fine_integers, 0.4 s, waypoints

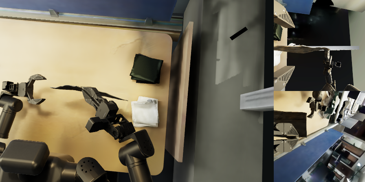R 355 -179 462, 57 72 -39, 80 -38 47, 9. L 368 90 230, 9 -93 37, -100 -9 0, 105. Camera 249 -408 1435, 13 1 -99, 9 -100 0
35466,-17901,46219,-18627,-16233,-16013,881,36832,8998,22998,9819,-8975,14425,10492

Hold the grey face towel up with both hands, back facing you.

35471,-17911,46212,-18629,-16230,-16010,0,37387,5498,24392,9674,-8960,14458,9420
